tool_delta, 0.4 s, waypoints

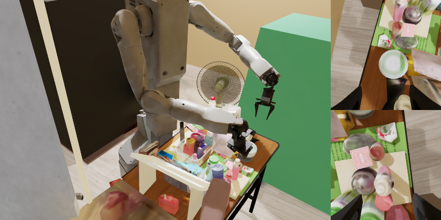R 380 959 1010, 23 96 19, 66 -1 -76, 59. L 531 874 1213, -25 84 -49, -89 0 45, 57. Base. Camera 1165, 0 57 83, 100 0 0

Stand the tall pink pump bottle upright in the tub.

R480498535501500501501 L500500500500500500501 B500500500
